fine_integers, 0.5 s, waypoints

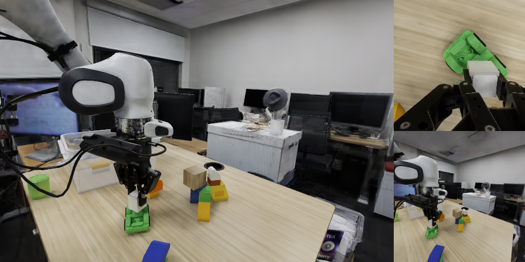R 402 -212 67, 0 0 -100, -15 99 0, 32. Camera 135 -585 356, 79 57 -23, 59 -80 5
40207,-21225,6746,-2313,31324,62,3197

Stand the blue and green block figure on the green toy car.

40427,-21322,4629,-2306,31335,99,0
